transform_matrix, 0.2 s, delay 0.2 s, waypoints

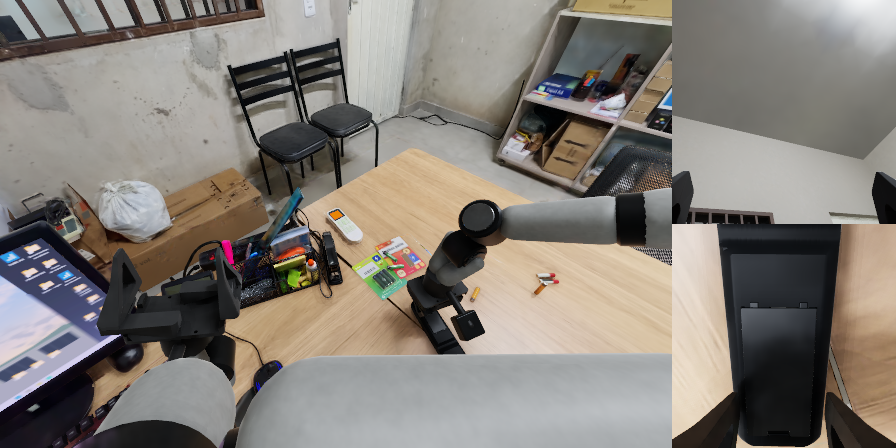R 350 -131 37, -2 -2 -100, -36 93 -1, 42. L 239 241 372, 26 -18 95, 19 -95 -23, 89. Base. Camera 64 61 602, 70 2 -72, 0 -100 -2
right matrix: -0.934 -0.357 -0.020 0.350 -0.357 0.934 -0.018 -0.131 0.026 -0.010 -1.000 0.037; gripper: 0.042
left matrix: -0.948 0.189 0.257 0.239 -0.239 -0.954 -0.179 0.241 0.211 -0.231 0.950 0.372; gripper: 0.089
base: 0.000 0.000 0.000

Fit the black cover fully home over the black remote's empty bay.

right matrix: -0.932 -0.362 -0.023 0.340 -0.362 0.932 -0.006 -0.131 0.023 0.003 -1.000 0.046; gripper: 0.020
left matrix: -0.947 0.191 0.260 0.239 -0.241 -0.954 -0.178 0.241 0.214 -0.231 0.949 0.373
